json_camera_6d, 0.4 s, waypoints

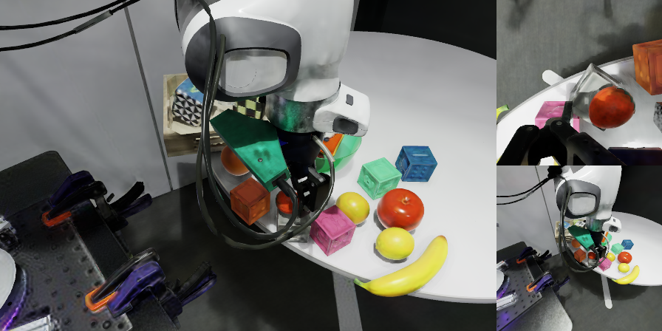R 67 52 557, 0 72 70, -50 -60 62, 75. Camera 519, -1 -71 -70
{"arm": {"position": [0.067, 0.052, 0.557], "rotation": [-0.865, 0.352, -0.357, -0.501, -0.603, 0.621], "gripper": 0.075}}

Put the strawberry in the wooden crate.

{"arm": {"position": [0.068, 0.060, 0.565], "rotation": [-0.869, 0.355, -0.344, -0.494, -0.605, 0.625], "gripper": 0.072}}
